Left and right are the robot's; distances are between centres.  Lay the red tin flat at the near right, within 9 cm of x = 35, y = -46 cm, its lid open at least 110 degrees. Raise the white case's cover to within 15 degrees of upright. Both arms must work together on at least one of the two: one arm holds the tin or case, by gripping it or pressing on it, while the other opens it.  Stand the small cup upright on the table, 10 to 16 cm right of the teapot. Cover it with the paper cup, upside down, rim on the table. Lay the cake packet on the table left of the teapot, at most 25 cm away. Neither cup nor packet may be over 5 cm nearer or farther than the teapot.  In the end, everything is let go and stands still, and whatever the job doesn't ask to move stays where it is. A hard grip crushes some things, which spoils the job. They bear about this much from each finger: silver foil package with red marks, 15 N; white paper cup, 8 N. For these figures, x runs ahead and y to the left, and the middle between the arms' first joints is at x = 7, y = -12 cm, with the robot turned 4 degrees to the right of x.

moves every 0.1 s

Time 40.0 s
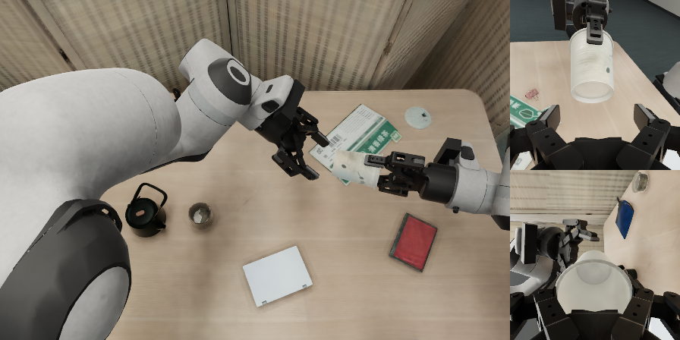C565 R551665326406512531512599496066e581560241 L532666330575554461464483408084e446566264

R493498499502500505500
R494497499501500505500
R494498499501500504500
R494498499501500504500
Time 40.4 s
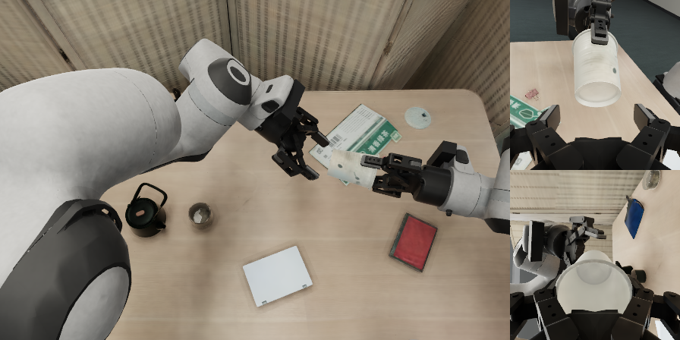C565 R548663325405506532505600498066e583561242 L532666330575554461464483408084e446566264

R495498500501500503500
R498500500500500502506
R500500500500500501506
hold
